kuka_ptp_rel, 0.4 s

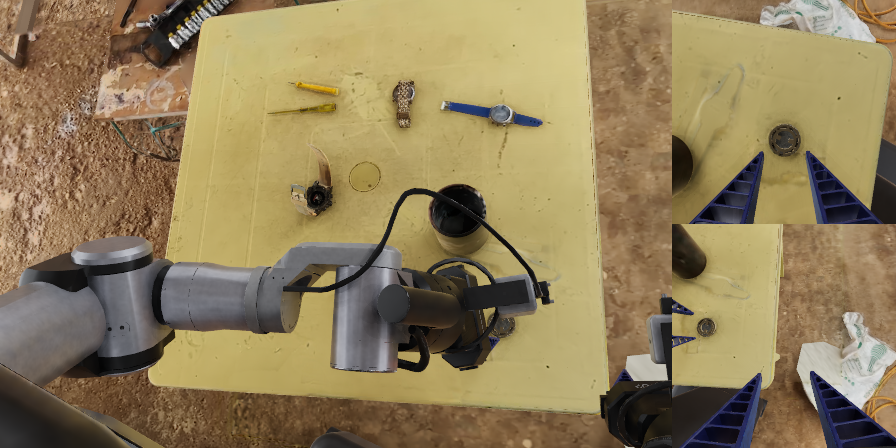R joints 13 -30 -4 -132 -38 80 -102, 288 -269 130, 45 22 -87, 42 -91 -1, 49. L joints -37 15 -62 -90 24 65 76, 291 -87 34, 23 -38 -90, -86 -51 0, 44. Camera 192 -155 858, 17 36 -92, 39 -88 -28

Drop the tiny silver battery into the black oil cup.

R: GRIP(49.8)
L: PTP_REL {A1 -7.39, A2 8.05, A3 -0.03, A4 -4.65, A5 13.98, A6 14.93, A7 9.29}
L: GRIP(44.3)
